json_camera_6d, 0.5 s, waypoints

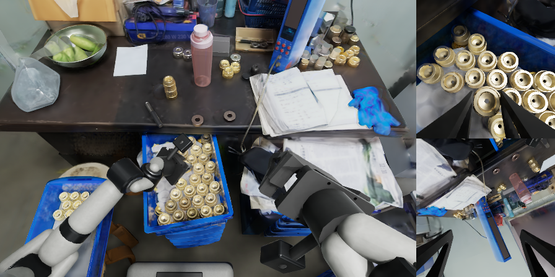R 141 54 357, 1 -34 94, -86 -48 -17, 89. L -72 81 741, 51 2 86, 66 64 -40, 35. Camera 619, 1 -52 -86
{"right": {"position": [0.141, 0.054, 0.357], "rotation": [-0.508, 0.810, 0.291, -0.861, -0.481, -0.166], "gripper": 0.089}, "left": {"position": [-0.072, 0.081, 0.741], "rotation": [0.555, -0.770, -0.317, 0.656, 0.638, -0.403], "gripper": 0.035}}

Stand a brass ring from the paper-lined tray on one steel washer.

{"right": {"position": [0.141, 0.054, 0.357], "rotation": [-0.508, 0.810, 0.291, -0.861, -0.481, -0.166], "gripper": 0.089}, "left": {"position": [0.017, -0.050, 0.684], "rotation": [0.494, -0.791, -0.361, 0.704, 0.607, -0.368], "gripper": 0.018}}
